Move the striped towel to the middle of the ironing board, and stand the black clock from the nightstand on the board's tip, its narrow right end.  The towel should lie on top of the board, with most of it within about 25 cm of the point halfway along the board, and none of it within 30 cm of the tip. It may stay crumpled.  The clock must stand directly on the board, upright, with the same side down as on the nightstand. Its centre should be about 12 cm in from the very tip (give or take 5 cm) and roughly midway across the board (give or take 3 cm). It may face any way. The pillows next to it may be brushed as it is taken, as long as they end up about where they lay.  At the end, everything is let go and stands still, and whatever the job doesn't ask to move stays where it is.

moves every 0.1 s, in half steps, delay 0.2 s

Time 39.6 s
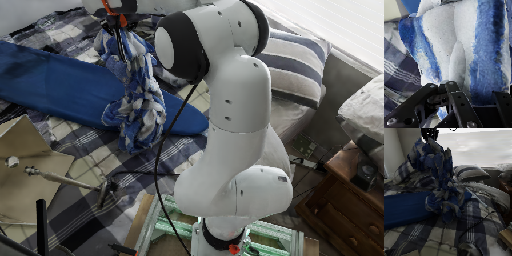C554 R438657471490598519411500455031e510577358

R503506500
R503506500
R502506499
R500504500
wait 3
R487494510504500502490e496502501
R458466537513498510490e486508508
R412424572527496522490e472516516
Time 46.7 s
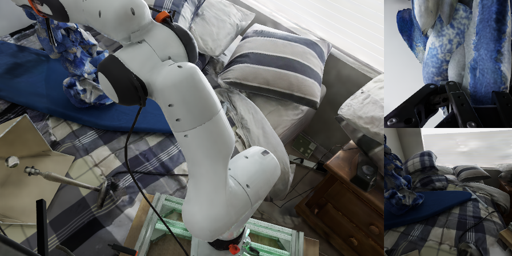C554 R365608493444550566424500435031e477600366

R466710521492498493490e467596533
R472806509486498488490e462630536
R478724504490498493490e472602526
R488798491487498490490e471632527
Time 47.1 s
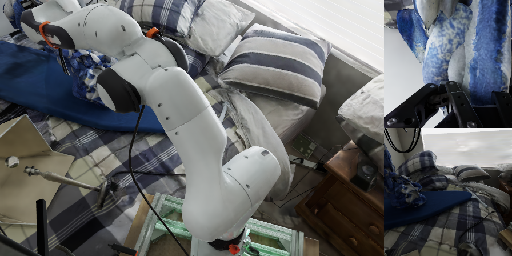C554 R361647496447559561424500434031e472613371

R491714492492498493490e479602519
R503764478488498491490e479622516
R510770467487498490490e481626512
R507702472492498493490e486600508
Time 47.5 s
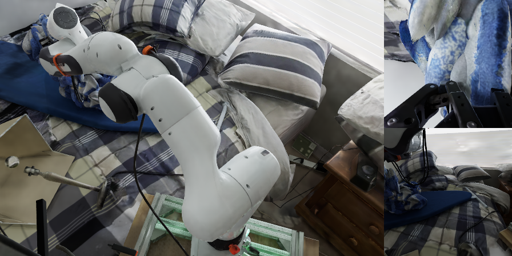C554 R362685494451567556425500434031e469627374

R503652478495498496490e490584503
R496576491e493554500
R493532498
R494516502
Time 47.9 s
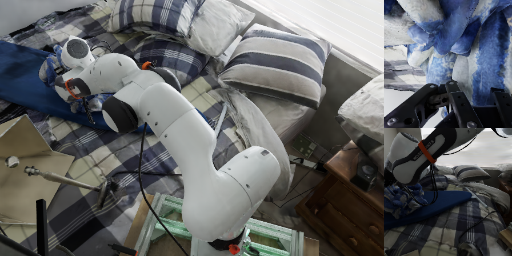C554 R364712490454572552425500433031e467637375

R494518502
R496520501
R497524500
R497522500
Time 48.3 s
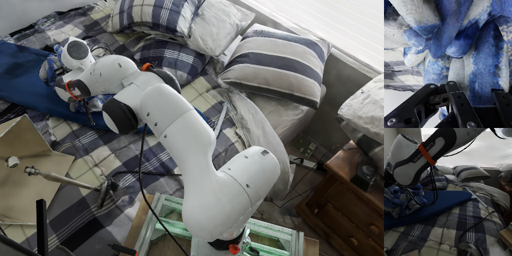C554 R363712490453571553425500433031e467639375

R497518500
R497512500
R500508500
R503504500
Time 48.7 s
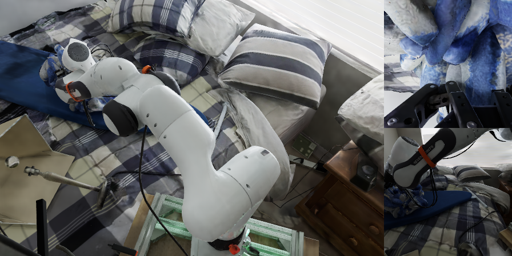C554 R363714490453571552425499433031e467641375

R504502502
R506502501
R504502499
hold
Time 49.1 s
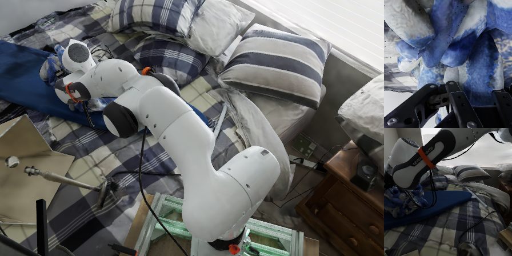C554 R363714490453571552426500433031e467642375

hold
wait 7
R502500499500500500540
R502500499500500500540
R502500499500500500540
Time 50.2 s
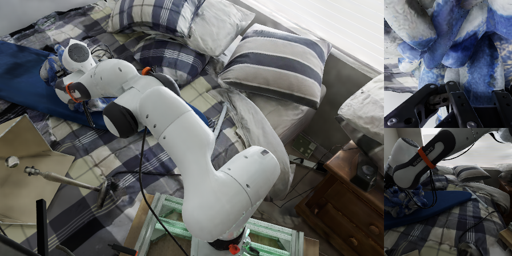C554 R363714490453571552426500433031e467642375

R499496498500500500540
R497494500501500502539
R497494500501500502530
R497494500501500502521
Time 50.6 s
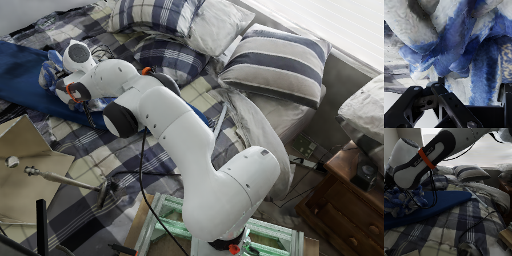C554 R363715490453571552426500433067e467642375

R497494500501500502512
R497494500
R497494500
R497496500
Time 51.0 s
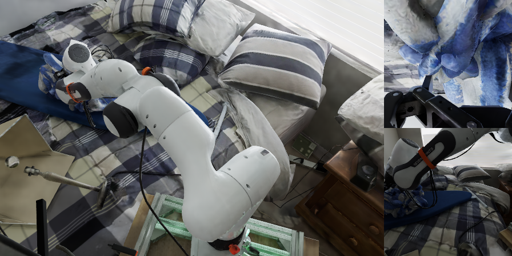C554 R363715490453571552426500433087e467642375

R500496500
hold
hold
hold
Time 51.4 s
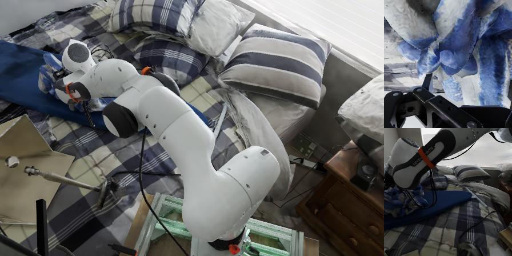C554 R363714490453571552426500433087e467641375

hold
R520468477495502496500
R542434456488504491500
R560404434485504486500
